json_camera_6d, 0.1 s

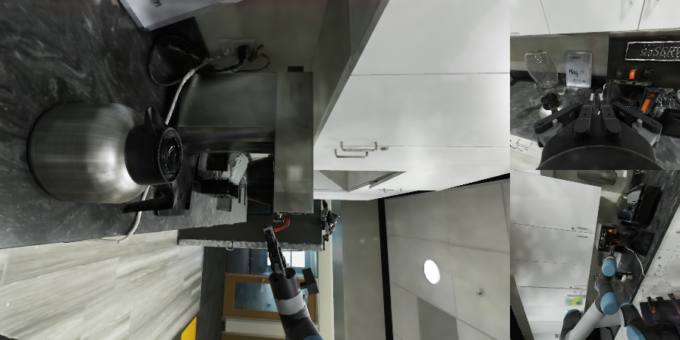R 38 167 644, -29 -96 1, 8 -1 100, 10. Camera 342, 100 2 -9
{"arm": {"position": [0.038, 0.167, 0.644], "rotation": [0.953, -0.293, -0.074, 0.075, -0.009, 0.997], "gripper": 0.010}}

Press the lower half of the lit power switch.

{"arm": {"position": [0.067, 0.177, 0.704], "rotation": [0.948, -0.317, -0.030, 0.083, 0.154, 0.985], "gripper": 0.001}}
